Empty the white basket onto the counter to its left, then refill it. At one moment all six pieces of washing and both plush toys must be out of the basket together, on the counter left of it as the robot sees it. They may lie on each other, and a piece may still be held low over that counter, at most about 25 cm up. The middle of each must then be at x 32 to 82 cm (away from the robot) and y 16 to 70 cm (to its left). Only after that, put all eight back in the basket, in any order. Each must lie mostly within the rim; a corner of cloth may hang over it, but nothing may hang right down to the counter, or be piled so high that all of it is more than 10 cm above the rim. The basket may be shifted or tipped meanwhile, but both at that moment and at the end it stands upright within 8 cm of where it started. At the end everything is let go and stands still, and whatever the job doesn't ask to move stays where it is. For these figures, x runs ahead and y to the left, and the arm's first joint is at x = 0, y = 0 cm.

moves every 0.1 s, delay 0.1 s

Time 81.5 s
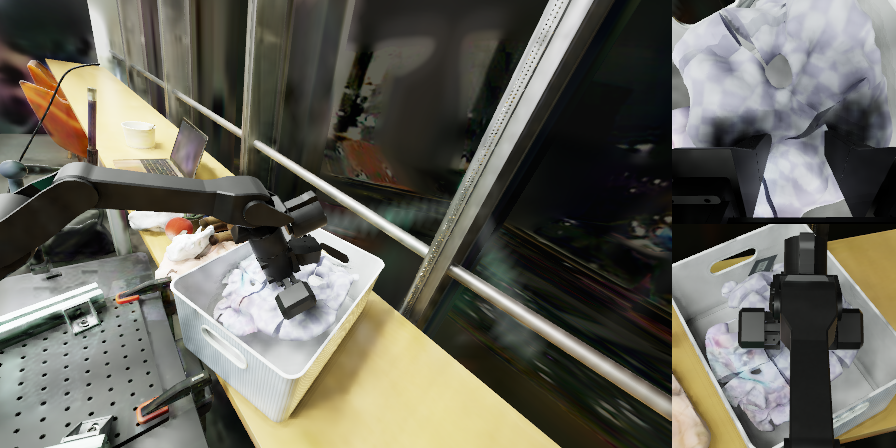C529 R503602352542588524552498415046

R502436499508501484490
R502436500508500484490
R501436499509500485490
R501435499509500485490
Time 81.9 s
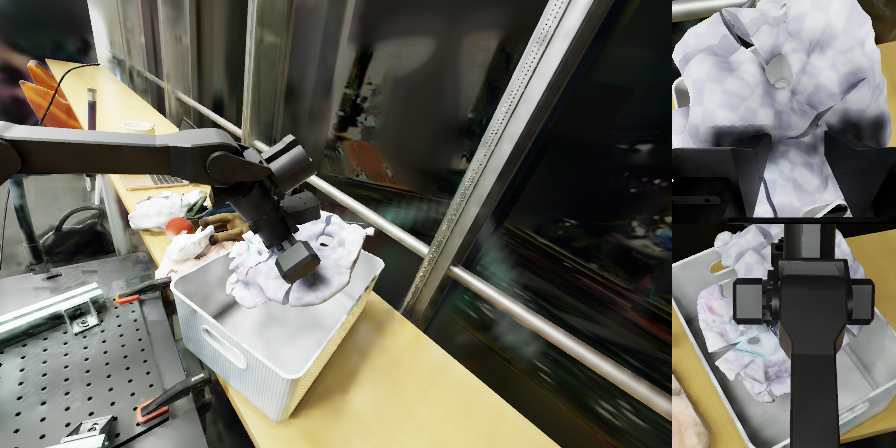C529 R505579353558574533552497415046

R502437499508501485490
R501438499508500485490
R501453498506501489490
R500465498504500492490
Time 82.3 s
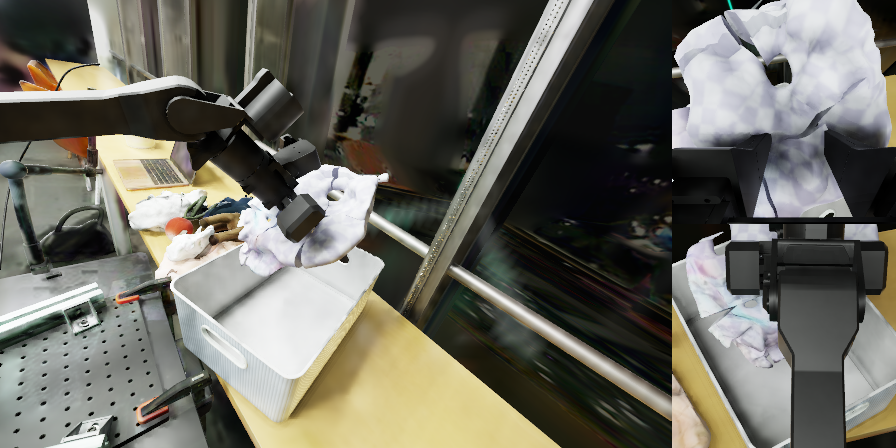C529 R506557353570559540551497414046

R499481499502500496490
R499493499
R500496499
R500495498
